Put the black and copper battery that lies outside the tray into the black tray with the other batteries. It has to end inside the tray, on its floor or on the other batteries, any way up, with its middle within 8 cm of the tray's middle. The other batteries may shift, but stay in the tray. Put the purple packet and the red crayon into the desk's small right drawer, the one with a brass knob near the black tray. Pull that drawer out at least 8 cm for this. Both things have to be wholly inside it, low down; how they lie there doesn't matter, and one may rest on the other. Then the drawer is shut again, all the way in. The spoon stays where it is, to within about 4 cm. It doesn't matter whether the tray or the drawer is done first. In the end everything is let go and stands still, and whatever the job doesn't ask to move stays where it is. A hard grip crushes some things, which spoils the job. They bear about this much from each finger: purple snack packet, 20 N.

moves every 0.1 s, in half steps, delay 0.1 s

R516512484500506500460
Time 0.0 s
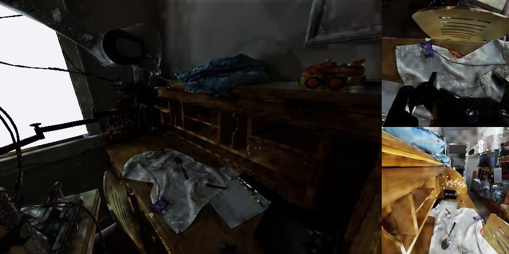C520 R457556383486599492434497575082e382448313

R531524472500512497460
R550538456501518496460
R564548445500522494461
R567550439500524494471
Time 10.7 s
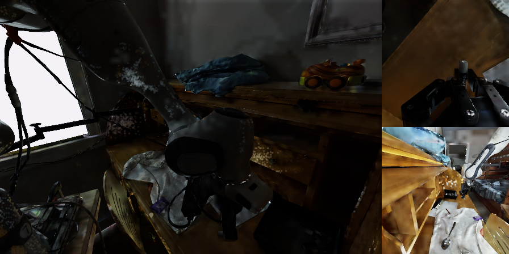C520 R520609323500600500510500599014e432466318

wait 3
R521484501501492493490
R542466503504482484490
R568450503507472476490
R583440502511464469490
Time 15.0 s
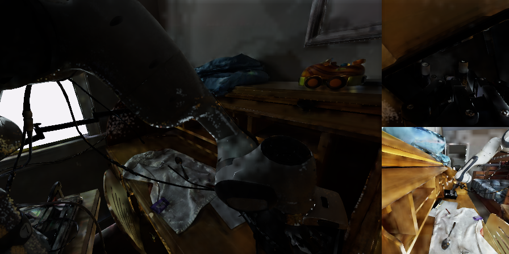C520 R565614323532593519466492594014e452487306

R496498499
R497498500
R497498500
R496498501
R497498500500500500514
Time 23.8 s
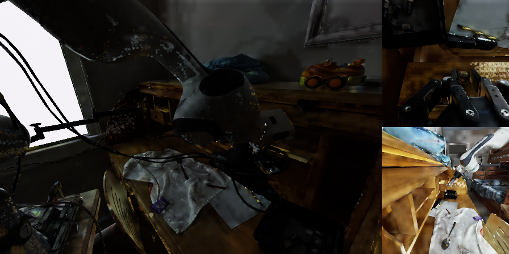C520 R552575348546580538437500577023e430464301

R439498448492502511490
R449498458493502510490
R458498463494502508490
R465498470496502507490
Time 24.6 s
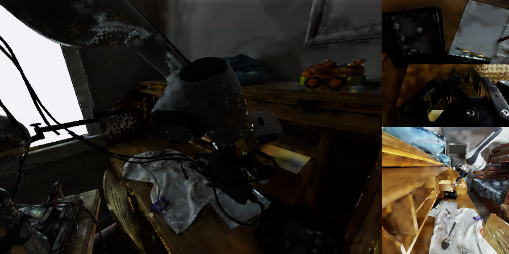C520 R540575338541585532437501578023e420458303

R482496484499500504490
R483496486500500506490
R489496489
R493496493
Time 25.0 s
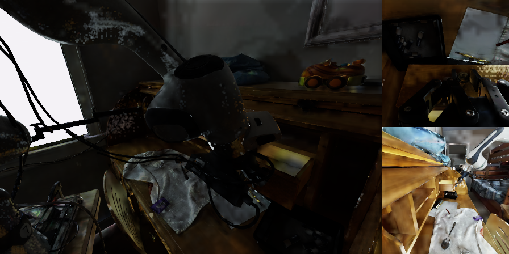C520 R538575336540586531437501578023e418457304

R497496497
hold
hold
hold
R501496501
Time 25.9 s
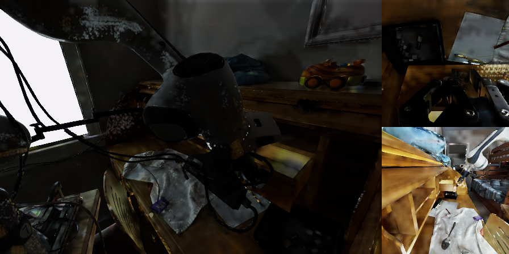C520 R537575335538587532437499578023e417456305

R507496504
R507496504
R507496504
R507496504499500499532
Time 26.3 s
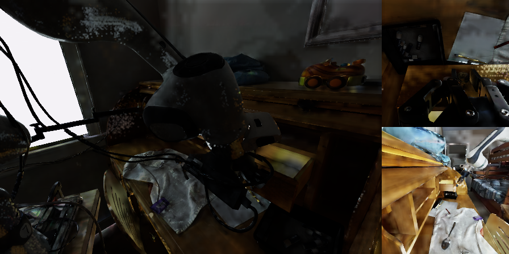C520 R537575335538587532437499578023e417456305

R507496504499500499532
R507496504500500497532
R500504506500500500523
R493510507499498501514
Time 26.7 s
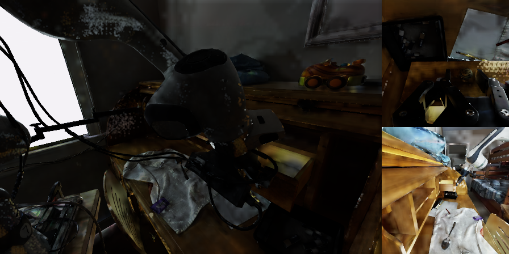C520 R538573335540586531438500578050e417456305

R493510507
R493510504
R493510501
R493510501
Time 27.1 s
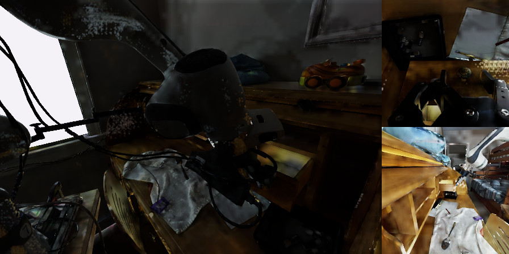C520 R538573336539586532437500578055e418456305

R494510500
R496508499
R499504499
hold
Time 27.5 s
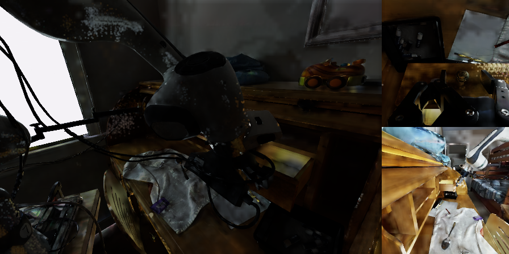C520 R537575336538587531437500577055e418457305

R483496480499502501500
R462492462496502504500
R438490446493502507500
R417486439492502511500
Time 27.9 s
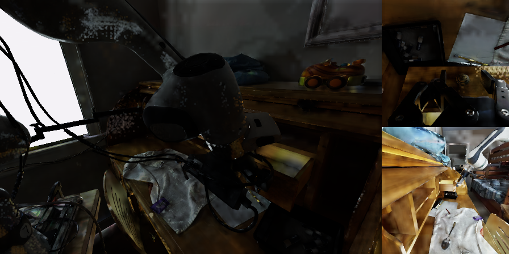C520 R535576333537588530438500578055e416456306

R428482453493500507500
R432498489496508507500
R435518523496516507500
R435534542497522508500
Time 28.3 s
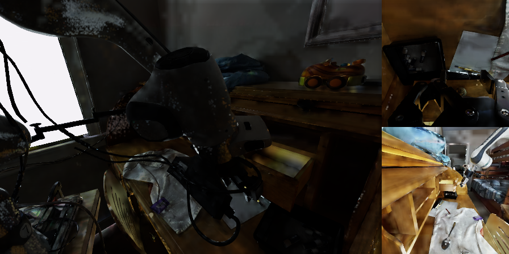C520 R526577329534590526440499580055e411453308

R441542557496526507500
R443546559496530507500
R453542555496530507500
R465542555497532506500
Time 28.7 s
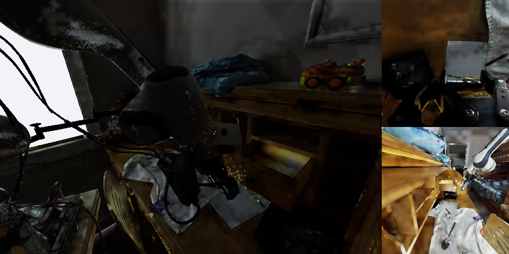C520 R517584339532592520452498588055e410453311

R480530537499524504500
R487534541499526504500
R496524527500522503500
R497526531499522504500
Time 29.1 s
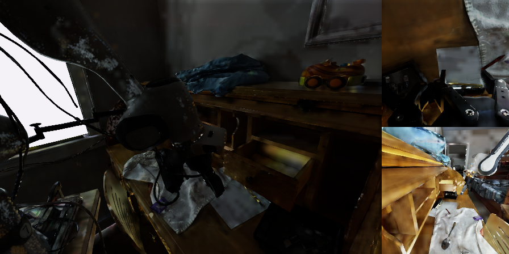C520 R514589346532594515463498593055e413454313

R499532549500528506500
R503538565500534508500
R510536569500532508500
R518538575499532510500
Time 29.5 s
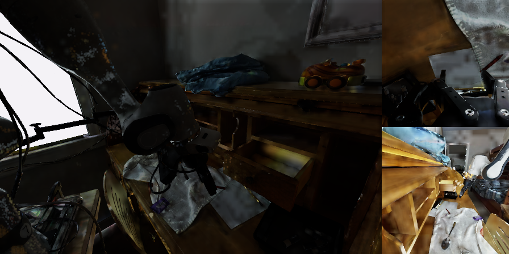C520 R511594355531595510477497597055e416456316

R525540574497532511500
R531542576496534510500
R534542579496534510500
R535542578496532510500
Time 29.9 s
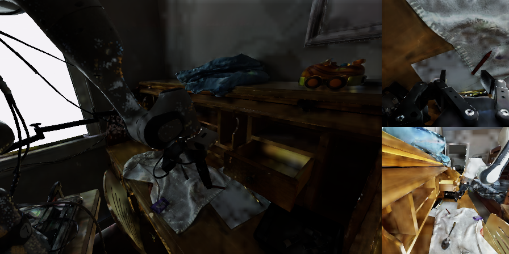C520 R512599367527596505493496600055e422460323

R537538568494528508500
R537534557494522508500
R531524534494516506500
R528518525494514506500
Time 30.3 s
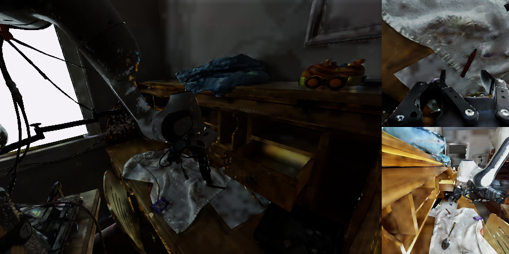C520 R515604377524597502505497600055e427464329

R525516520496512504500
R523512520496512504500
R520512520496510504500
R517510520496510504500
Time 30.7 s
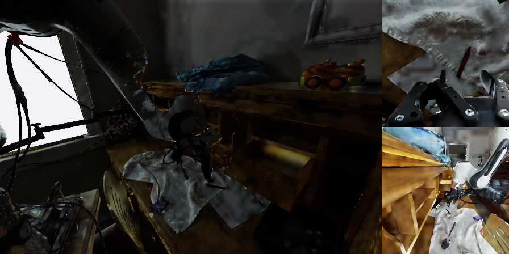C520 R516606381523597500510498600055e430467332

R516510518496510504500
R516510518496510504500
R514510517496510504500
R514508514496508504500
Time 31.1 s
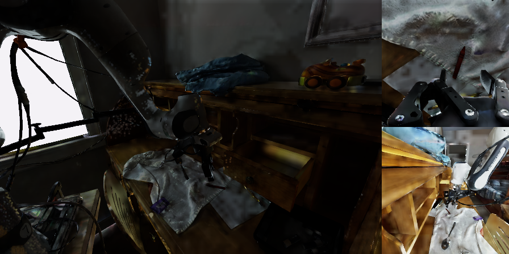C520 R517607384522598498513499599055e431469334

R513506507497506503500
R511504503
R510502499
R507502499
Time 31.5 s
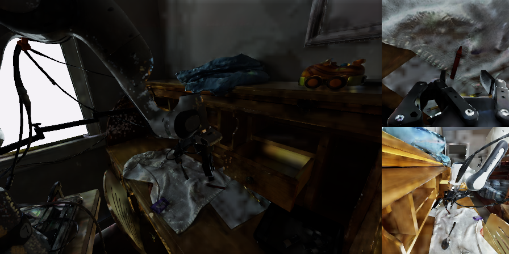C520 R518607385522598498515499599055e432470335

R507500499
R504500501
hold
hold
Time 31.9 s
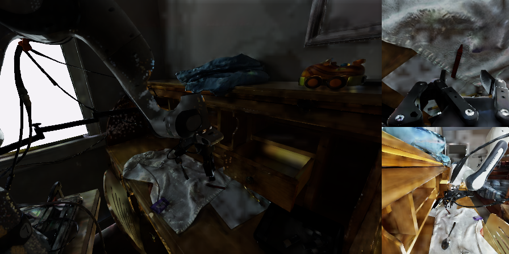C520 R519607384521598497516500599055e432470335

hold
hold
hold
hold
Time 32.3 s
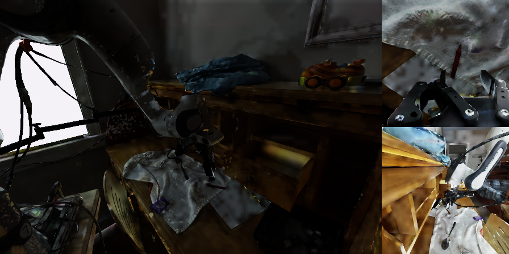C520 R519607385521598497517500599055e432470336

hold
hold
R501522496500498500474
R503540492500498500474
R506554492500498500478
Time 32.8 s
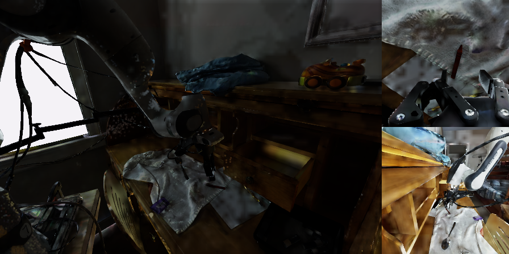C520 R519609384520598496516501599042e433471336

R507546496501496499488
R511540503
R513532504
R514528506
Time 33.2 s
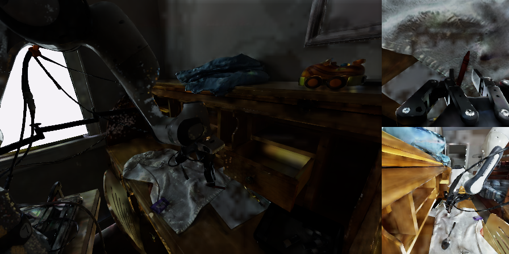C520 R518616382519598496516501599030e436474337

R513524504
R513522504
R511522506
R511522506
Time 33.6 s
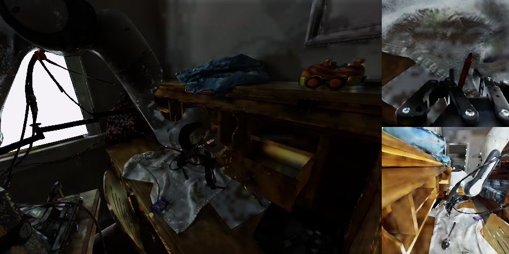C520 R519619382519598496516501599030e437476338

R511520506
R510514504
R510508504
R508504506
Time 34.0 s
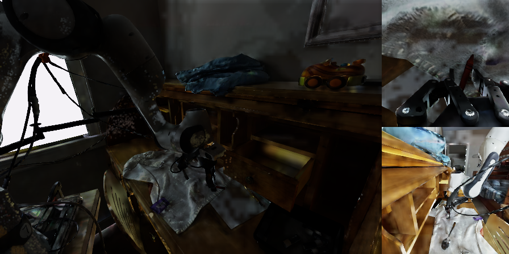C520 R520621382519598496516501599030e438478339

R507504504
R507504504
R507504504
R506504503
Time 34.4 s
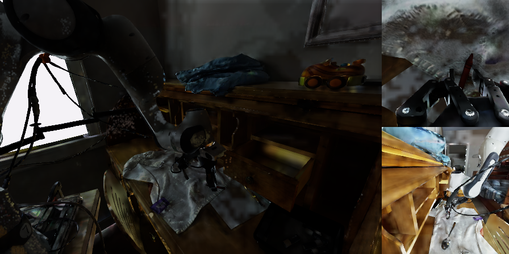C520 R520621383520598497515501599030e439478339

R501504501
hold
hold
hold
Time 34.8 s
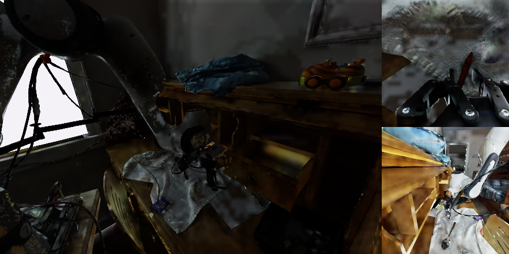C520 R521621383521598497514500599030e439478339

hold
hold
hold
hold
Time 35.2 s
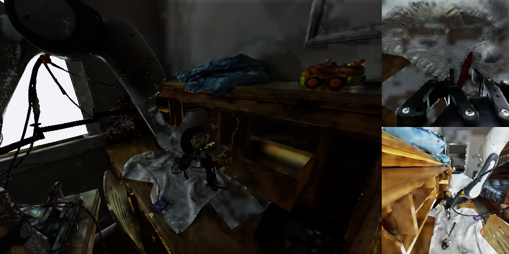C520 R521621383521598497514500599030e439478339

hold
hold
R497502500501500501471
R497502500501500501471
R497504500500500503474
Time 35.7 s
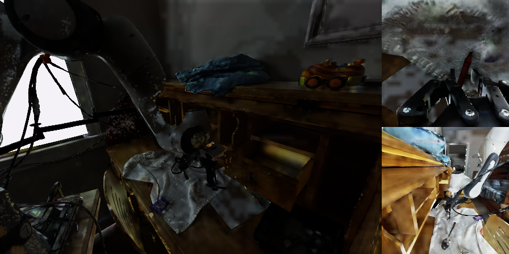C520 R521621383521598497515500599017e439478339

R494506500500500503484
R494506500500500503491
R494506500500500503491
R494506500500500503491
